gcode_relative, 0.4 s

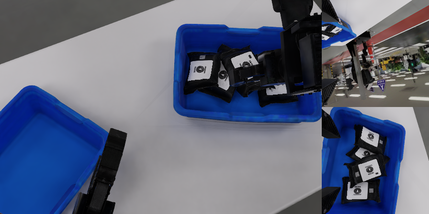R 470 -261 164, 37 -9 -92, -30 -95 -3, 87. L 443 43 234, 80 -59 -15, -4 -30 95, 99. Camera 214 66 810, 39 -18 -90, -42 -91 0

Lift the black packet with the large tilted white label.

T1 G91 G1 X3.9 Y-5.8 Z-10.2 A-0.1 B1.8 C-0.4 S86.8
T2 G91 G1 X0.1 Y-4.2 Z-1.5 A-1.5 B0.8 C-0.5 S98.7
